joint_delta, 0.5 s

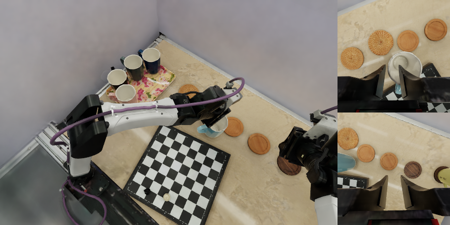R joints 8 110 96 -32 -9 -10, 499 -211 170, 65 25 -72, 36 -93 0, 34. L joints -31 117 91 -18 -8 -6, 471 49 114, 68 -25 -69, -36 -93 -1, 34. Camera 142 -1 762, 32 27 -91, 62 -78 -1

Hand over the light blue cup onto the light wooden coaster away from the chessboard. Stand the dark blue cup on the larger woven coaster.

R594493496510612606501 L506485568408506504499
